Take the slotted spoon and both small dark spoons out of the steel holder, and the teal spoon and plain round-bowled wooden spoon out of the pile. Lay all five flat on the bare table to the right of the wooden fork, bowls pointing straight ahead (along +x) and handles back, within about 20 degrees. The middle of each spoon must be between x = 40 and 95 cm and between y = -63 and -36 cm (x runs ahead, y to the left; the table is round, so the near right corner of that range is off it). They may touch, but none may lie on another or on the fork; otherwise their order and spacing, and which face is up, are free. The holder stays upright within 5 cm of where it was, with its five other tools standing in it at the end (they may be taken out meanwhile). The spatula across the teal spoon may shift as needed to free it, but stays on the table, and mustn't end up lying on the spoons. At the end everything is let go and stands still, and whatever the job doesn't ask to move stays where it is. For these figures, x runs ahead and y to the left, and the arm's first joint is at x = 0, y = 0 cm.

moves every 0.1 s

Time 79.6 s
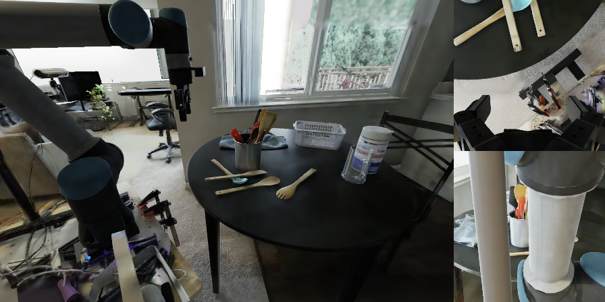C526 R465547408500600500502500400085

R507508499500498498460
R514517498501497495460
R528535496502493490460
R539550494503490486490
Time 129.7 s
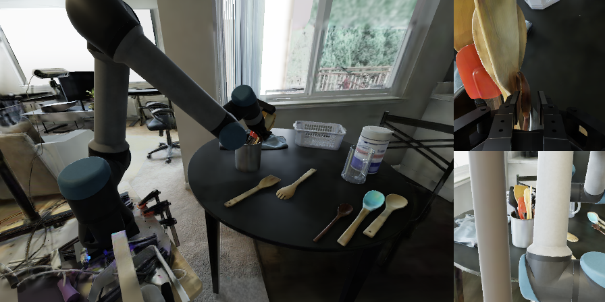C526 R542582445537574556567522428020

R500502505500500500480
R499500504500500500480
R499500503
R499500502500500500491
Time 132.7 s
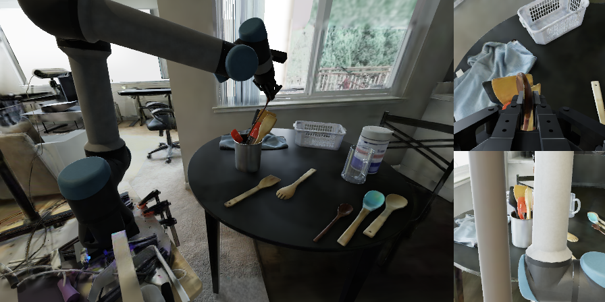C526 R548538445536574556567522429009

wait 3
R504502491496501500491
R508503481493502501491
R517505461486504502491
R525506444480505503491
R534514428474507504491
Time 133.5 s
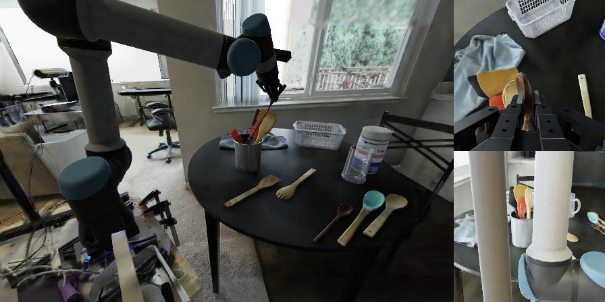C526 R551538438537579548564515425009

R540523417469508505491
R544539415463510506491
R545553416459511507491
R544567422457511507491
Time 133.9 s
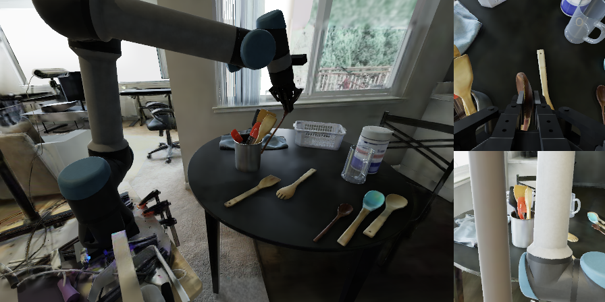C526 R561546418536591520558495419008

R543577428457512508491
R541583434457511508491
R540587439458511507491
R539589441458511507491
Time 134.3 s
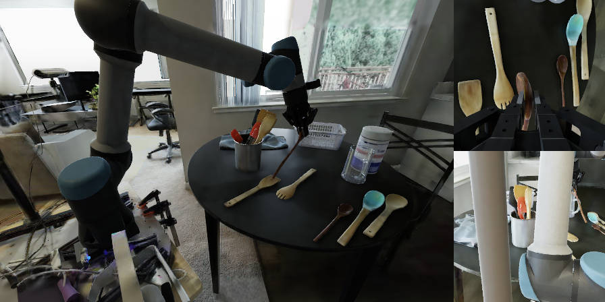C526 R571565401530594484551470419008

R539590443458511507491
R539588444459511507491
R538587446459510507491
R534580451462509506491
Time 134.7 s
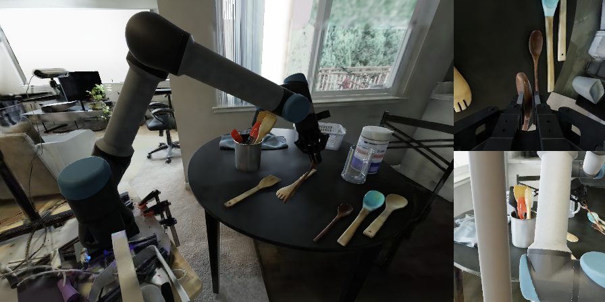C526 R581586387521584451546447429008

R530573457465509506491
R524563466472507504492
R520555473478505504492
R516550480485503502492
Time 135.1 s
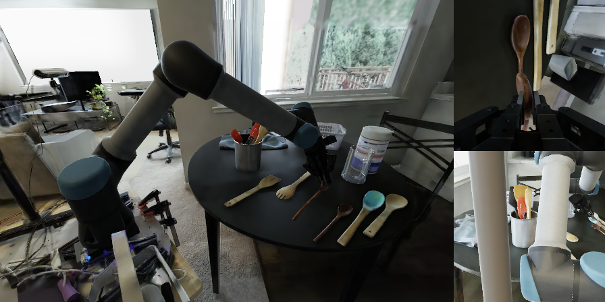C526 R586600378515571431545433440008

R513547484491502502492
R510546488495501501492
R508546490
R507542492
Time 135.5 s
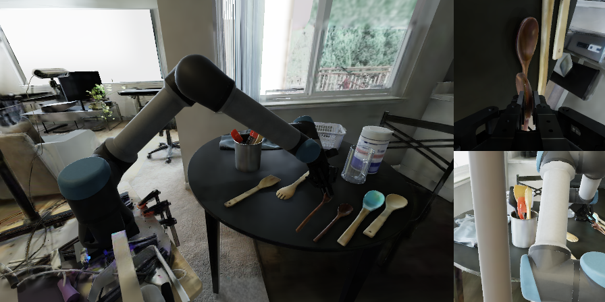C526 R590612374513566426545430445008

R505538493
R504528495
R502520497
R501512498499500500514
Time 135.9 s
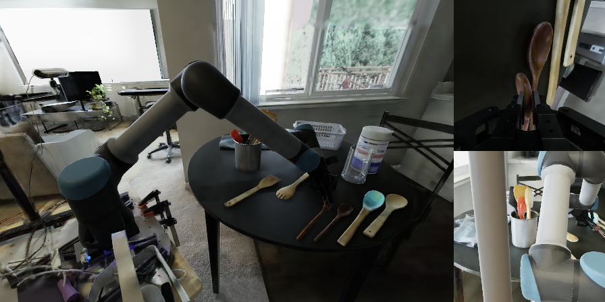C526 R591619373513566426545430445008

R501507499499500500512
R494505507499500500512
R487504514500500500512
R482504520
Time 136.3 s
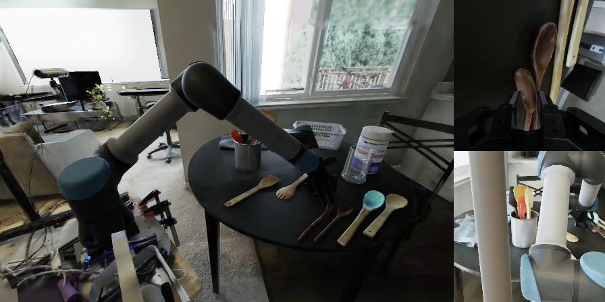C526 R590620374513566426545429445020

R479503523
R483500519
R488499513
R492498508
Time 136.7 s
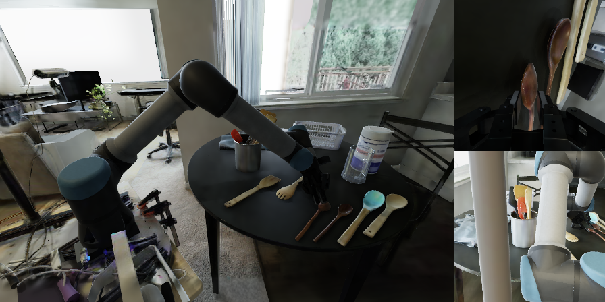C526 R586621378513566426545429445020

R495498505
R497498503
R498498503
R499498502
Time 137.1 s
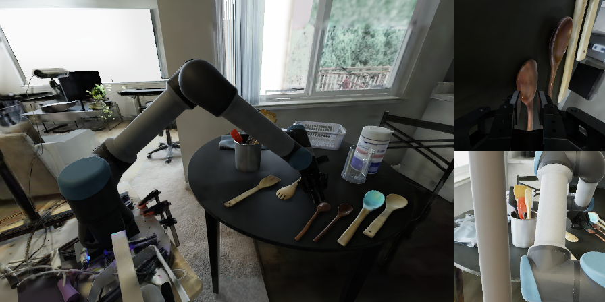C526 R585621379513566426545429445020

R499499502
R500499501
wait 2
R499491506
R498481512
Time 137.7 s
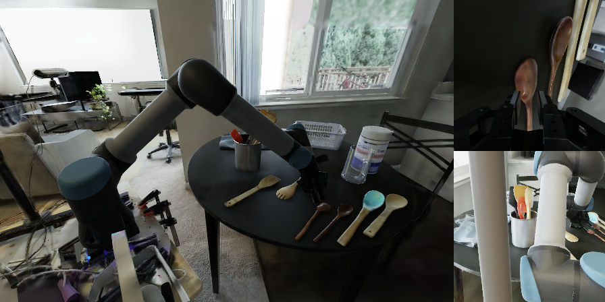C526 R585620380513566426545429445020

R493461525502500499500
R489445536505500498500
R480431546513500495500
R472423554520500492500
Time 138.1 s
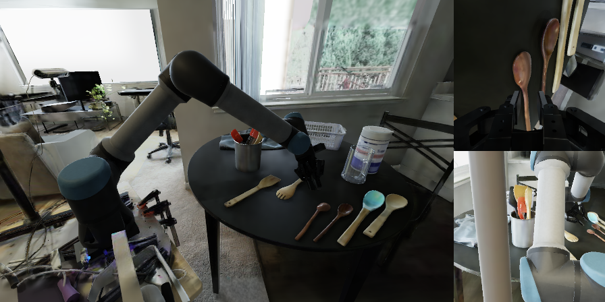C526 R583611386514568428544430443020

R465418558526500490500
R460416561530500488500
R457415562532500488500
R457415563533499487500
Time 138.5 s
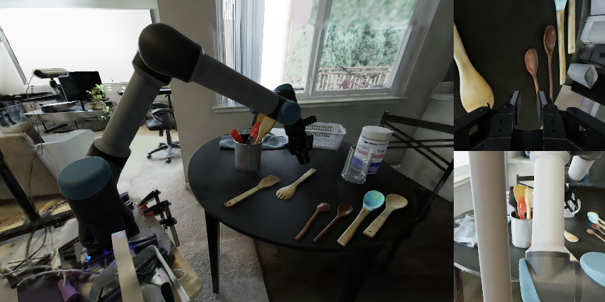C526 R574591400520580444538441429020

R456415563533499487500
R456415564533499487500
R455418566534499486500
R455420569536500486500
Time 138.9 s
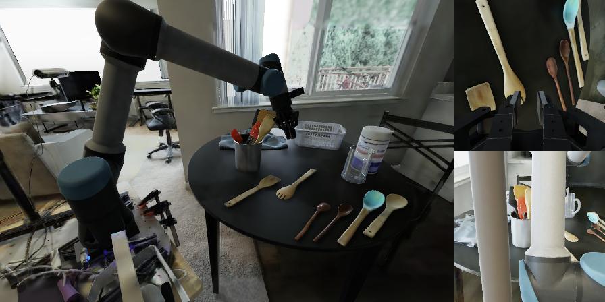C526 R563568417531591471533461414020

R454429575534500487500
R453437581531500488500
R454453586527500489500
R455468590523499491500
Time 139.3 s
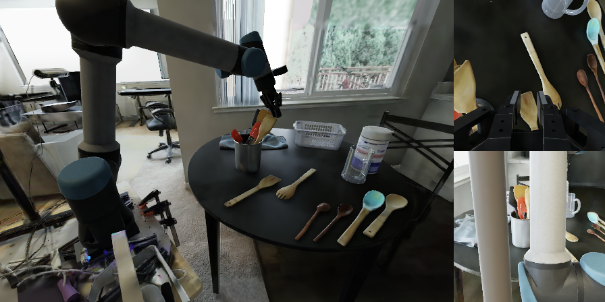C526 R553554434540591493530480407020

R460481584519499492500
R464490576516499494500
R472495561513500495500
R479498547510500496500
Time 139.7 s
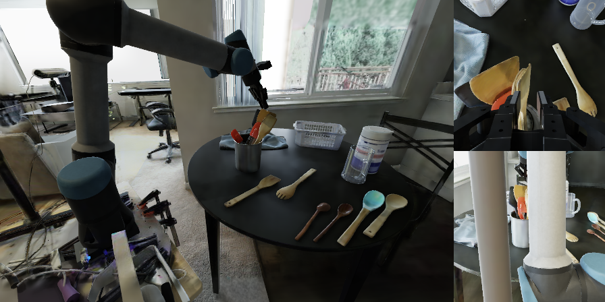C526 R544549454546589507529493405020

R486499531507500498500
R492500519504500499500
R496501510
R499502505
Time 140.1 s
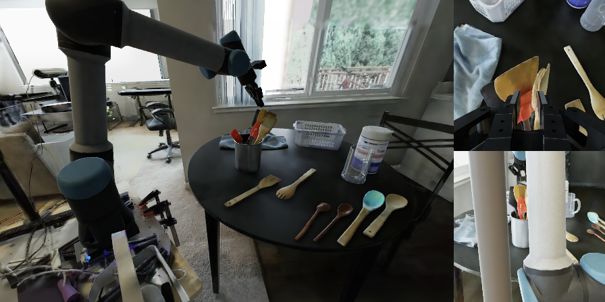C526 R540548461547587512529498404020

R500502502
R501502501
R502502501
R502502501
R501502500
